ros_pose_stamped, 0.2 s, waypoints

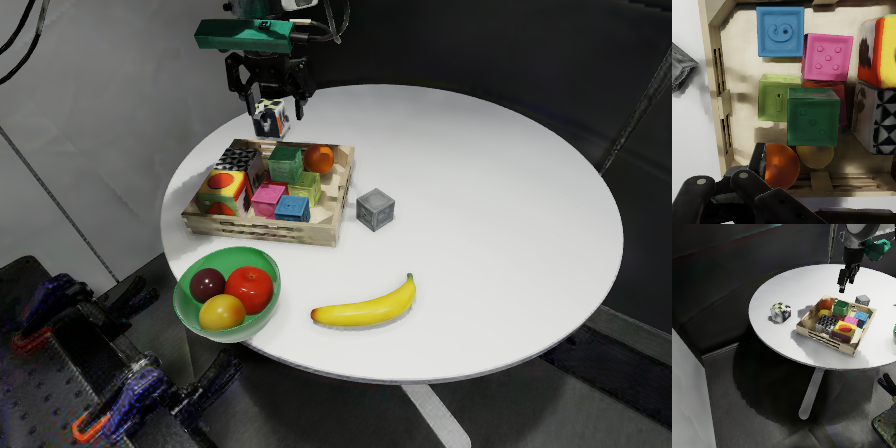R 614 51 195, -1 1 -100, -42 91 2, 88. Camera 214 -417 498, 55 47 -69, 62 -79 -4
pose: {position: {x: 0.6141, y: 0.0505, z: 0.1946}, orientation: {x: 0.216, y: -0.976, z: -0.007, w: 0.003}}
gripper: {position: 0.0882}

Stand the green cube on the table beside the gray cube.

pose: {position: {x: 0.6233, y: 0.0534, z: 0.1874}, orientation: {x: 0.225, y: -0.974, z: -0.003, w: -0.001}}
